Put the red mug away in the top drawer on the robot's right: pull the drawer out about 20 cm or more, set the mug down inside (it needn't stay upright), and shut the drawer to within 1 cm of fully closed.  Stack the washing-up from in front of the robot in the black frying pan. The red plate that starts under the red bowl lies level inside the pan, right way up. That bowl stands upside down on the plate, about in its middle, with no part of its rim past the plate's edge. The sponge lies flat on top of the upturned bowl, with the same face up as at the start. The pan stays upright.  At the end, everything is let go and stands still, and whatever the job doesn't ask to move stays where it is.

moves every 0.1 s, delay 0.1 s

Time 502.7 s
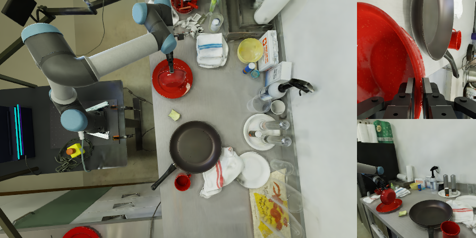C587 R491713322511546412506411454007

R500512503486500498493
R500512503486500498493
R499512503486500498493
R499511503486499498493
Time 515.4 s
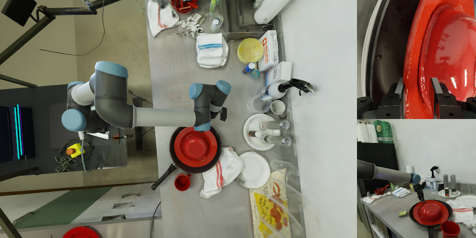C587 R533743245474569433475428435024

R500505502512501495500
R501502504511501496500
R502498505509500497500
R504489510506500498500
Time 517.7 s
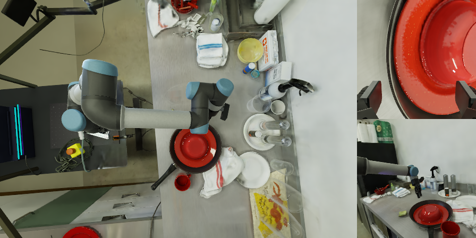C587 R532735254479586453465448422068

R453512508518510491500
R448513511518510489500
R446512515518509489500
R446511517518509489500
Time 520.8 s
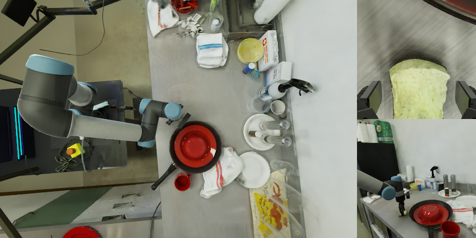C587 R494757267500600500439500421066

R500502500500501500460
R500501500500500500460
R500500500500500500460
R500500500500500500460
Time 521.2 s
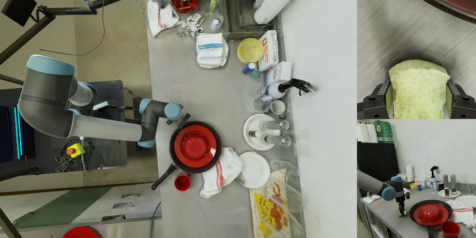C587 R494758267500600500439500421045

R500500500500500500460
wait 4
R500484500
R500468500
R500452500
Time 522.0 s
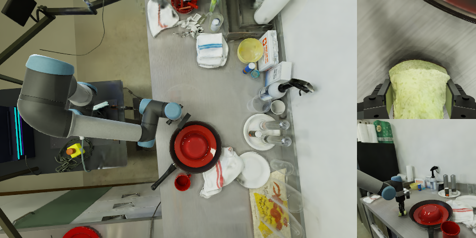C587 R494755267500600500439500421045

R500448500
R501464500
R501483500
R501498500
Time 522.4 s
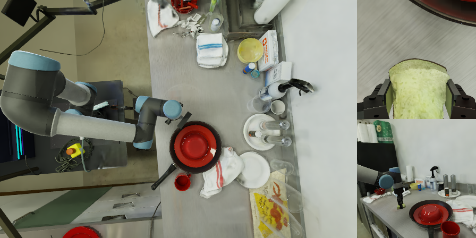C587 R493741267500600500439500421045

R501498500
R501498500
R501498500
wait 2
R509496491
R531491467
R557485434
R572483406
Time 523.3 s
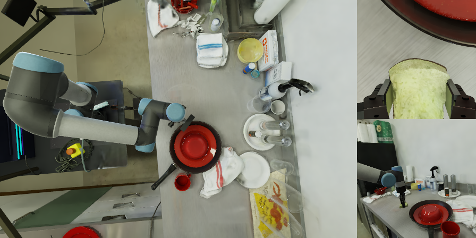C587 R500738260500600500439500421045

R570484393
R555489400
R534494428
R514500466
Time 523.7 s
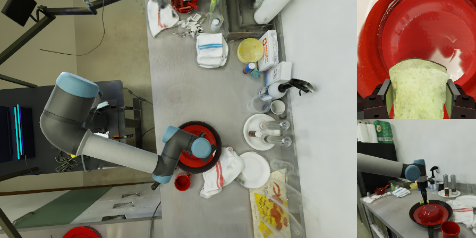C587 R523732224501600500439500421045

R503502491
R499504500
R499503500
R499503500
R499503500
R499502500
R500502500
hold
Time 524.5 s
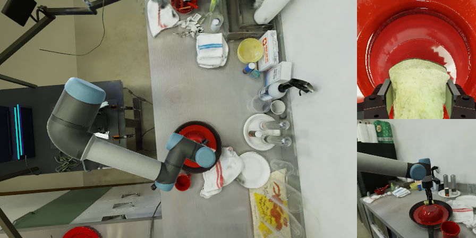C587 R525732219500600500439500421045

hold
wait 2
R500504500
R500508500
R500512500
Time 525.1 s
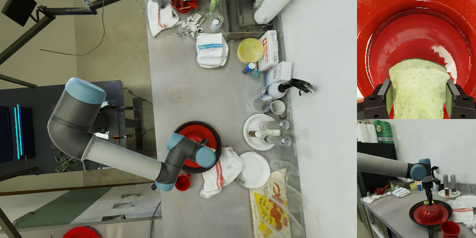C587 R525733219500600500439500421045

R500512500
R500512500
R499512500
R499510500
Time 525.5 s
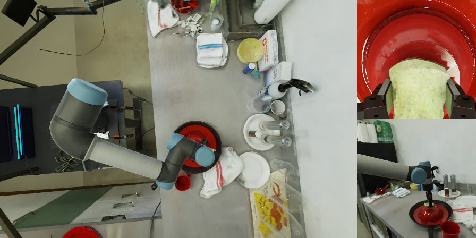C587 R525737219500600500439500421045

R499508500
R500505500
R500504500
R500502500
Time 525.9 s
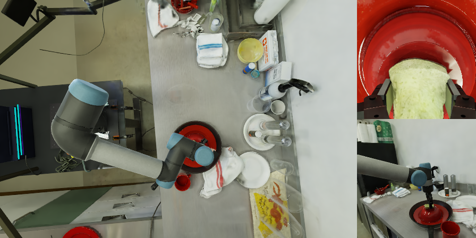C587 R525739219500600500439500421045

hold
R500501500500500500519
R500500500500500500519
R498484498500501500517
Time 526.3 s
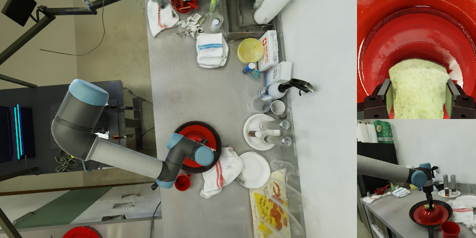C587 R525740219500600500439500421049

R495468496500502499510
R483458485499509496492
R473460476498514493493
R465462470497519492488
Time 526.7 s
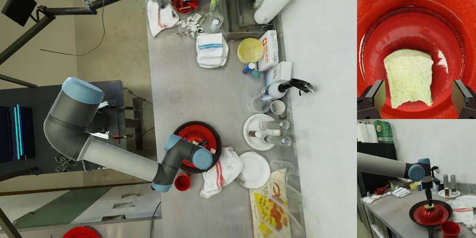C587 R521730216502600499434501425058

R465462470497518492493
R464463469498519492487
R463463469498518492493
R463463469498519491486
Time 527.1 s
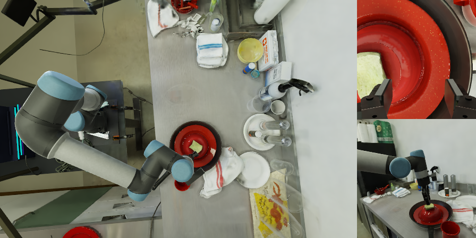C587 R508718205511599495419506442045

R463463470497518492493
R477475481498512494493
R490488492499505498500
R500497500
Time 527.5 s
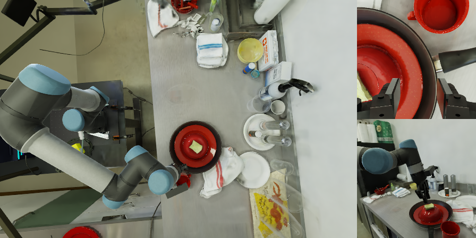C587 R497708196518598490410512458035

R500497500
R500497500
R500497500
R500498500
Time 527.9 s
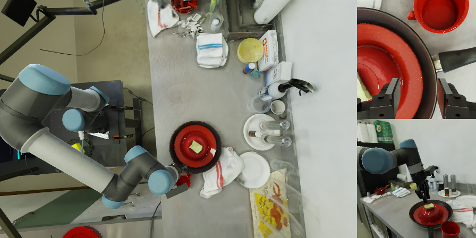C587 R497708196517598490410512458035

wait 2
R500500497499501499500
R500505489499504498500
R498514476499508497500
R495523463499513496500
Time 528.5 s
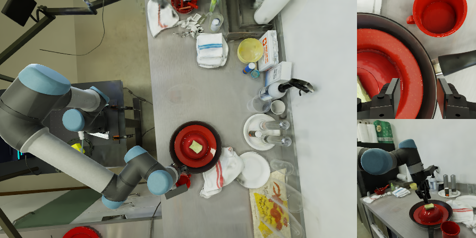C587 R497708194519597488409513461035

R491531451499518495500
R485538442499522494500
R479543434499525493500
R471548429498527492500
